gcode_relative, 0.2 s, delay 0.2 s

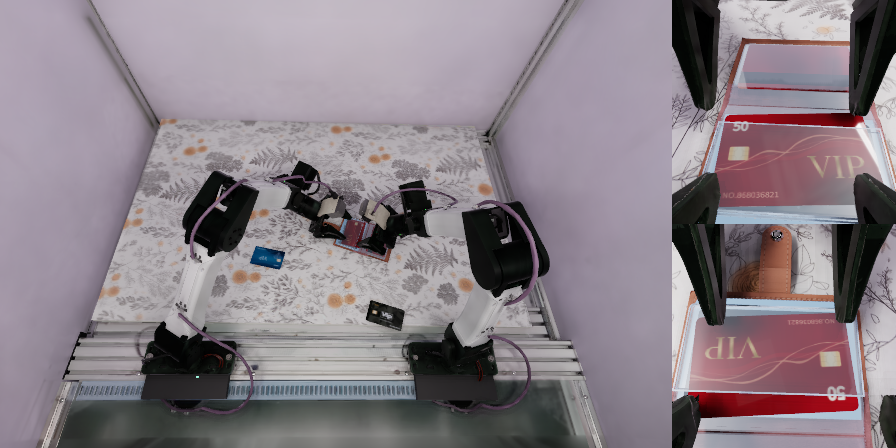R 336 -115 26, 23 66 -71, 95 -30 3, 87. L 351 -55 21, -24 -86 -45, -96 26 0, 66. Camera -110 4 850, 49 -4 -87, 0 -100 4

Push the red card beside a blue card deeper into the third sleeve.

T1 G91 G1 X0.1 Y-0.2 Z0.4 A0.0 B0.0 C0.0 S87.1
T2 G91 G1 X0.2 Y0.0 Z0.0 A0.0 B0.0 C0.0 S65.2
